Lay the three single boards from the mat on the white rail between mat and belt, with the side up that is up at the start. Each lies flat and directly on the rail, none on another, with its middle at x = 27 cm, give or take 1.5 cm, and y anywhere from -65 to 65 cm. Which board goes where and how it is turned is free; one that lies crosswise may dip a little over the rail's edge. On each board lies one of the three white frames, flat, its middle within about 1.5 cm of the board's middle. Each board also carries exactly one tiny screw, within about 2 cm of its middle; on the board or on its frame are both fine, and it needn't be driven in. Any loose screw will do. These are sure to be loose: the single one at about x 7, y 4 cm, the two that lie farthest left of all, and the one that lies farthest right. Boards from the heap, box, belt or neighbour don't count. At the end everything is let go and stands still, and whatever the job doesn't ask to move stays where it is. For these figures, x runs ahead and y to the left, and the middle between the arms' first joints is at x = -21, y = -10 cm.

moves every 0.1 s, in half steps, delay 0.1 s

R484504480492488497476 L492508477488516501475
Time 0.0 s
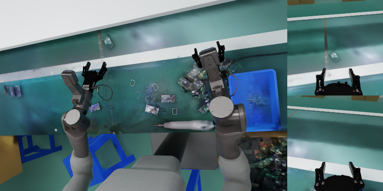C610 R496693274478559578596501527070e527685151 L381692260501557582600502498071e363679132

R468510461484476494476 L484518454474532501475
R452510441473456485485 L464518440463546512485
R441514426466442481500 L460520434456556516500e331340522
R444522412459426464500e729314669 L452518437457556524500e343302541
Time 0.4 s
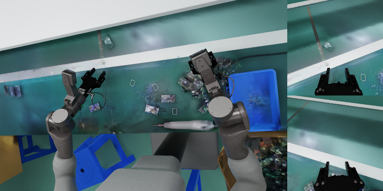C610 R487694266465567566590504544047e539679157 L380696250522573564595499469047e347666133

R448534396452416453500e685276699 L450524437457558532500
R468540394454416441500e622260709 L456526435458560534500
R495538409462422436500e549260700 L456520441462558536500
R492534415470422433500e485268693 L464518438466558539500
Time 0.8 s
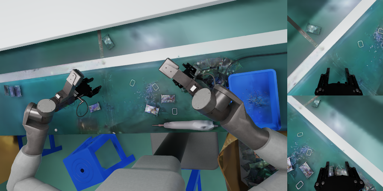C610 R470698250456584531561503579046e562655185 L373702236525593527573501431046e326635142

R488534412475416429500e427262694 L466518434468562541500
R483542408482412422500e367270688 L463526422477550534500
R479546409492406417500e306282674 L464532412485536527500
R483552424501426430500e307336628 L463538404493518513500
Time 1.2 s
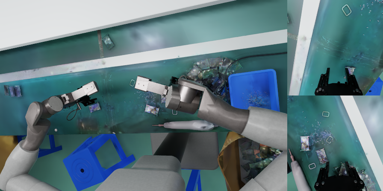C610 R459704232473596501522505597046e553631211 L364707221504600503541501409046e325628148

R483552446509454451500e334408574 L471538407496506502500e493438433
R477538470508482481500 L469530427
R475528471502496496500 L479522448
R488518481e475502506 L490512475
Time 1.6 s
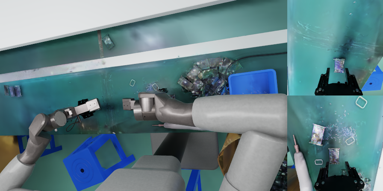C610 R454713221500600500496500600046e527614226 L358713206500600501536500407046e324618137

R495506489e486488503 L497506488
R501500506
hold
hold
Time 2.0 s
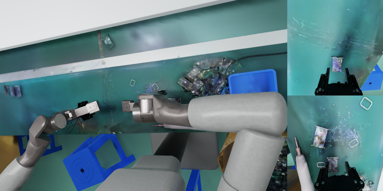C610 R453714219500600500496500600046e525615226 L358714204500600500536500407046e324617136

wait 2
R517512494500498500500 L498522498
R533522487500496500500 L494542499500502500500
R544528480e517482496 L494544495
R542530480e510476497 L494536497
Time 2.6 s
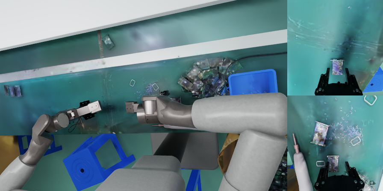C610 R457717218500600500494500600046e527614226 L357719203500600500535500406046e324618137

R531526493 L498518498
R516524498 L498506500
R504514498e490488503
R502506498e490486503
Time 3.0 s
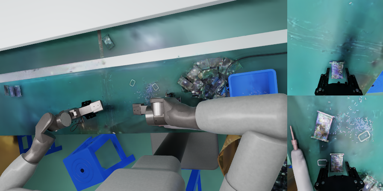C610 R462722216500600500494500600046e528612226 L357722203500600500535500406046e324620138

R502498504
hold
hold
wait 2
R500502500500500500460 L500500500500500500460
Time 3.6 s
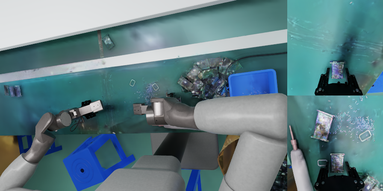C610 R462722216500600500494500600046e527611226 L356723203500600500535500406046e324620138

R500502500500500500460 L500502500500500500460
R500502500500500500468e490486501 L500502500500500500467
R500502500500500500468e490486501 L500502498500500500467
R500500500500498500468 L500500498500500500467
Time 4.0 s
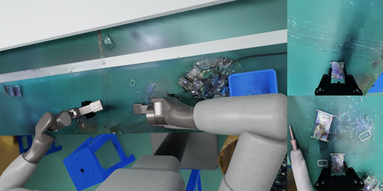C610 R462723216500600500494500600033e526610226 L357723203500600500535500406034e324620138

hold
R500486500 L500486500
R500472500 L500472500
R496450520 L502460538502504500490
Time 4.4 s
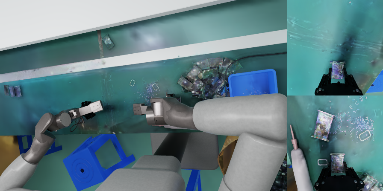C610 R462721216500600500493500600033e526607226 L357721203500600499535499406034e324620138

R492434541e495428489 L505454577502508500490
R485444587504498500490e481430490 L510466620504512500490
R480462621 L512482644504516498490
R479482631502498500490 L515490650502518498490
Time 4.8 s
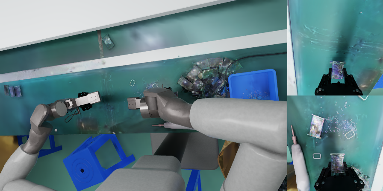C610 R460711227500600499492501600033e524598225 L357715218499600499527499404034e325626148

R479492633 L513492650502518498490
R481498629502498498490e461518508 L513498632502514498490
R482500625e461536512 L506498619502512500490
R478516598 L505508595500508500490
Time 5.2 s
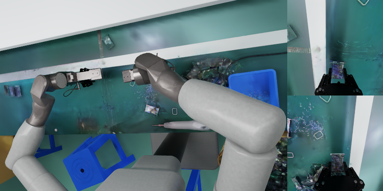C610 R456709254501600500489500599033e516597226 L360715246500600500515500401034e332634169

R481524589502498500490 L505516577
R488540557 L502524542e524488545
R493548535e483566506 L500524520e511480527
R497544512e499562506 L491512507
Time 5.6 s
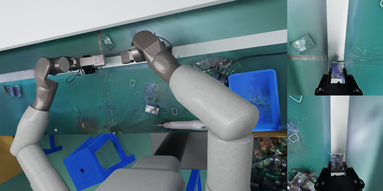C610 R453715270501600502488498599033e508606227 L361720259501600500512500401034e339634181

R494534497496502504490 L498502504
R498516496496502502514 L502498502502502500514
R498504498498500500514 L502498502502502500513e500488504
R496500500500498500511 L500498502500500500511e500488504
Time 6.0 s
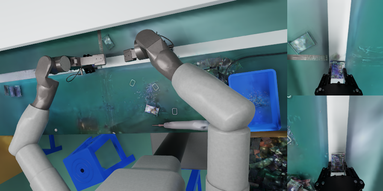C610 R453720271500600500489500599039e508613228 L361721259501600500512500401039e339633183

R496500498 L496496502
hold
hold
hold
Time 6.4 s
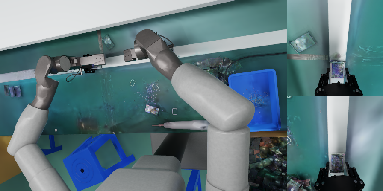C610 R453721271500600500489500599045e508613228 L360720260500600500512500401045e339632183

hold
hold
hold
hold
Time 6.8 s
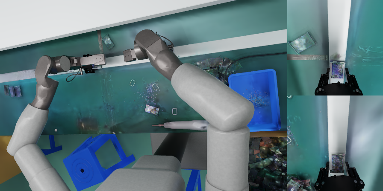C610 R453721271500600500488500599045e508613228 L361720260500600500512500401045e339631183

R500484498 L500486500
R500472500 L500472500
R491470465500506500500 L474458495500508500500
R483476428500512500500 L447450489500518500500e476454480
R471488389500514502500e546516501 L423462484502520502500e472452473
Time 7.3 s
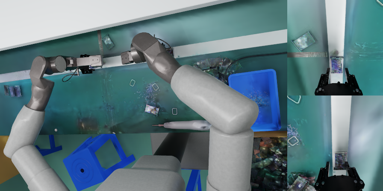C610 R451716265501600500491500600045e510611228 L358715259501600499507499400045e337629181

R468494372500520502500e546546501 L411478483502522504500
R462502356496522504500 L429492483500514502500
R462502358496520502500 L445498489
R464504356496520502500e478504502 L473500493
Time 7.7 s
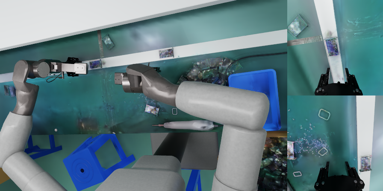C610 R445715241500600501507499600045e516617227 L344711256500600500494500400045e333622177

R468500356500522498500 L488500497e500480504
R470502354500520496500 Le501476506
R473506349500518496500e428468499 L494498501
R485514386501508494500e436476498
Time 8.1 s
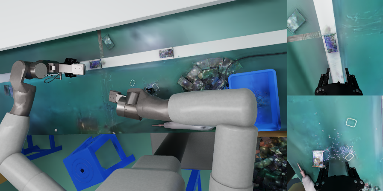C610 R437715217498600499521501598045e511618228 L342711255500600500495500400045e332620176

R498520441502498496500
R498514484
R501506490 Le502486504
Le502488504
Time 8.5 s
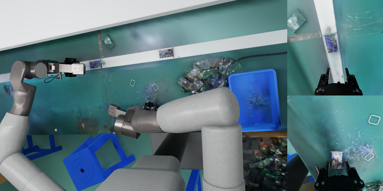C610 R436718205500600500522500597045e504616227 L342711255500600500495500400045e333620176

L496498502
hold
hold
hold
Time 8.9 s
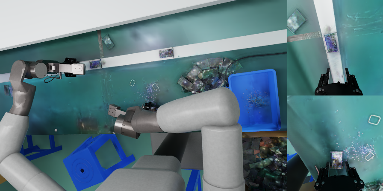C610 R436718205500600500522500597045e503616227 L342711255500600500495500400046e333619177

hold
hold
R500512500
R502524500
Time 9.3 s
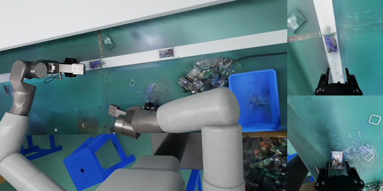C610 R436718205500600500522500597045e503617227 L342711255500600500495500400046e333618177

R502526498
R502520498
R500510498
R500504500
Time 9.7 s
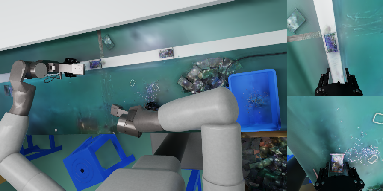C610 R436722205500600500522500597046e503619227 L342711255500600500495500400046e333618177

hold
hold
R500502502500500500460
R500502502500500500460
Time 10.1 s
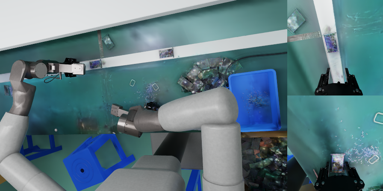C610 R436723205500600500522500597039e503620227 L342711255500600500495500400046e333618177

R500502500500500500468
R500502500500500500467
R500502500500500500467
hold
R500486500
R500472500
R497460534502494500490
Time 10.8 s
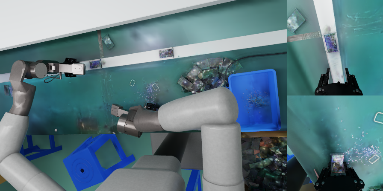C610 R436722204500600499523501597034e504619227 L342711255500600500495500400046e333618177

R495456568502490500490
R493470610502488500490
R491484630502484500490
R493496632500486500490e498488500
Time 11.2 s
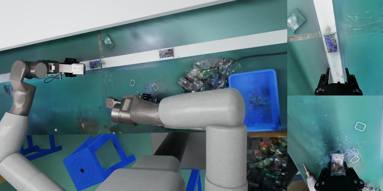C610 R435715220500600500511500599034e506616227 L342711255500600500495500400046e333618177

R493498628498482500490e466444497
R496496644502478498490e446430493
R499492659504474498490e437446490
R501494653506478497490e443478488
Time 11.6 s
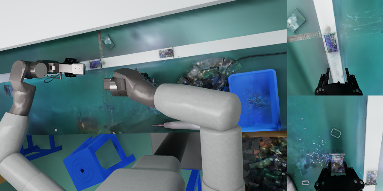C610 R432716242498600497498503600034e501612227 L342711255500600500495500400046e333618177

R503496631506486497490
R498512586502494498490
R498524564
R497530534e488554497
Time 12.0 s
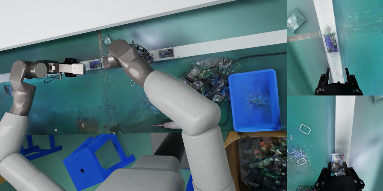C610 R432716265500600499489501599034e492612225 L342711255500600500495500400046e333618177

R500528516e502550500
R496520496496502504514
R500506500500500502513
R502500504500500500511
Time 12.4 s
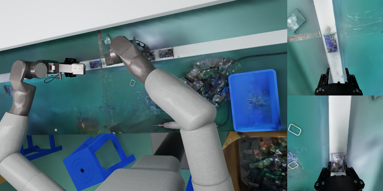C610 R432721268500600500488500599039e490619224 L342711255500600500495500400046e333618177

hold
hold
hold
hold
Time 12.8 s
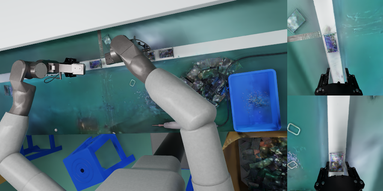C610 R432721268500600500488500599045e490619224 L342711255500600500495500400046e333618177

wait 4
R500486500
R500472500
R507468467500486502494
R517472431502472502494
R526482396500452500500e579468516
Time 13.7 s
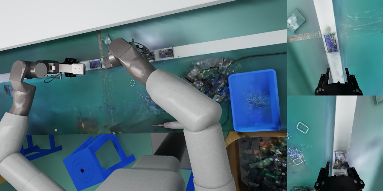C610 R432717263500600500481500598042e494615226 L342711255500600500495500400046e333618177

R530488380500436500500e571476509
R522498382496444502500
R522502400498454500500
R518512435500476500500
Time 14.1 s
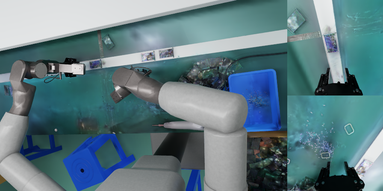C610 R437716240500600500444500583040e506610227 L342711255500600500495500400046e333618177

R514518457500492500500e518520502
R510512483e514522501
R503504488
hold
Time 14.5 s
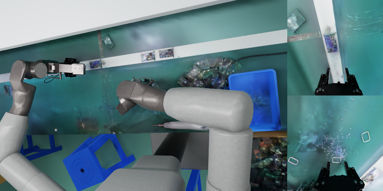C610 R439718233500600500438500578040e509611228 L342711255500600500495500400046e333618177

hold
hold
R502512500
R502524500
R500526500
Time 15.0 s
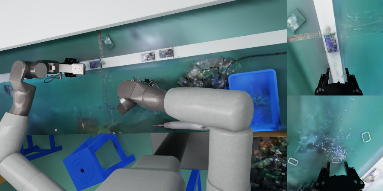C610 R439720233500600500438500579040e509612228 L342711255500600500495500400046e333618177

R498522498
R498516500
R500512500
R498508500e502516500
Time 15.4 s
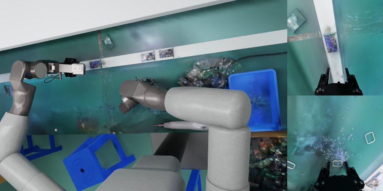C610 R439723233500600500438500579040e508615228 L342711255500600500495500400046e333618177

R498504500e502514500
hold
hold
hold
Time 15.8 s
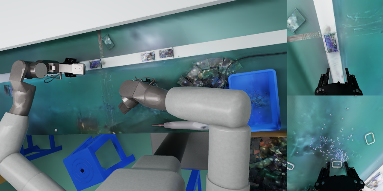C610 R439724233500600500438500578040e508616228 L342711255500600500495500400046e333618177

R500504498500500500493
R500504498500500500493
R502504500500500500463
R502504500500500500466
R502502500500500500473
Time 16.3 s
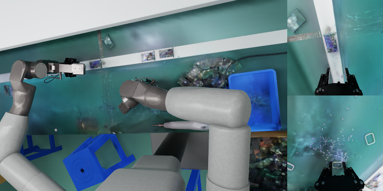C610 R439724233500600500438500578028e508616228 L342711255500600500495500400046e333618177

R502502500500500500473
R502502500500500500473
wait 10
R502488500
R502474500
R495458532
R486448561
